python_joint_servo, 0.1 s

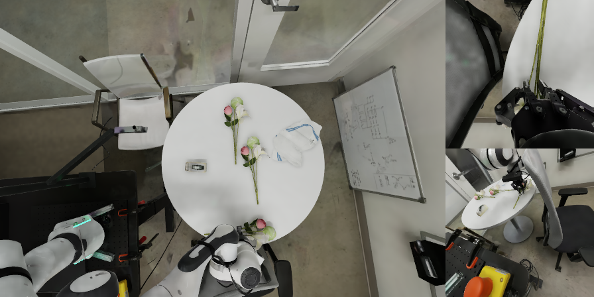R joints -6 60 -2 -86 3 145 -11, 674 -84 37, -2 2 -100, -3 100 2, 31. Camera 622 292 961, 0 7 -100, 100 -8 0
arm.servo_j([-0.105, 1.043, -0.031, -1.502, 0.052, 2.533, -0.199])
arm.gripper.move(0.031)

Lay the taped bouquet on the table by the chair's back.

arm.servo_j([-0.093, 1.075, -0.047, -1.476, 0.051, 2.556, -0.168])
arm.gripper.move(0.000)
